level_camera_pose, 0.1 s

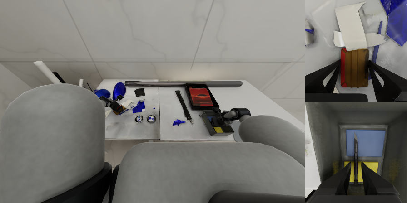R 479 620 339, 0 97 26, 100 0 1, 27. L -313 634 518, 29 90 32, 76 -1 -66, 72. Base. Camera 648, 0 72 69, 100 0 0
R620655335500597526600500501027 L422658379529590532576499434072 B500500500

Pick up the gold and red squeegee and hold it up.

R619652335498597526600501501028 L420652377529591530576497435062
